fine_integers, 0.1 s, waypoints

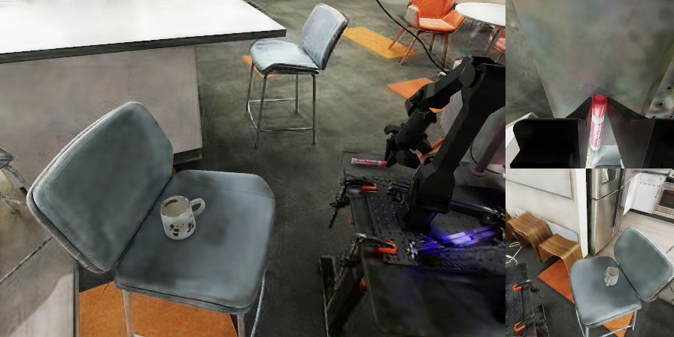R 14 -247 164, 20 2 -98, -4 100 1, 14. Camera 388 533 762, 7 -74 -67, -99 -14 5
1411,-24721,16368,-510,29379,262,1445

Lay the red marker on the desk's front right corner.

1413,-24600,16141,-435,29308,489,0
